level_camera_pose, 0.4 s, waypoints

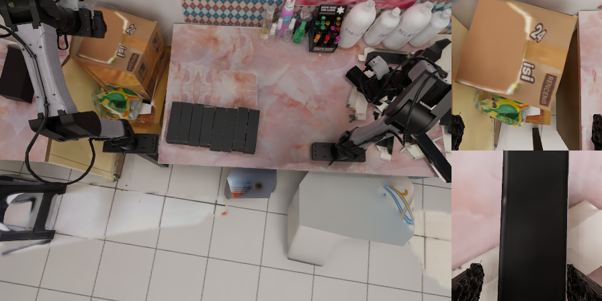R 544 931 446, -26 91 32, 78 0 62, 61. L -401 658 498, 1 87 50, 100 2 -5, 94. Camera 987, 0 98 19, 100 0 0
R636733361474591532578500562061 L400665374501587550600502495094

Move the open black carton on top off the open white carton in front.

R636733362474591532579501562039
